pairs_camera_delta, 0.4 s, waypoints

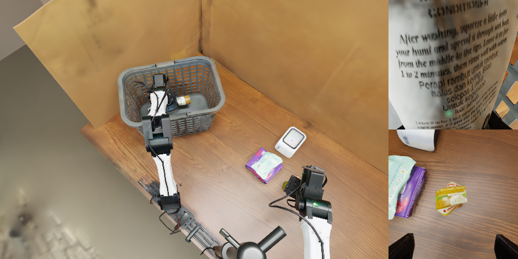R 401 214 930, 30 -1 95, 87 42 -27, 68. L -99 -134 1261, 27 5 96, -28 -95 13, 34. Camera 1150, -2 -45 -89

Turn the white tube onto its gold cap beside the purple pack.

R: position x=+0 y=+0 z=+0 rotation rx=-0.1 ry=+0.0 rz=+0.0 grip=+1 | L: position x=+49 y=-32 z=-152 rotation rx=+6.8 ry=+11.4 rz=+4.2 grip=-6
